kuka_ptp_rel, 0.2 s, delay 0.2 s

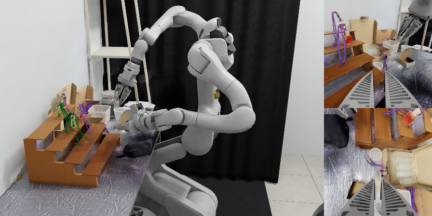R joints 31 -44 -119 -129 58 -49 15, 238 -20 164, 33 30 -90, 91 14 38, 15. L joints 141 12 -25 -148 -13 24 -37, 116 193 123, 78 -47 -40, -52 -86 0, 29. Base. Camera -609 1705 831, 30 -89 -34, -95 -32 0

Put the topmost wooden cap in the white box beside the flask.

R: GRIP(8.5)
L: GRIP(30.3)
SET_base({forward -0.3, left -0.1, turn_left -1.09})
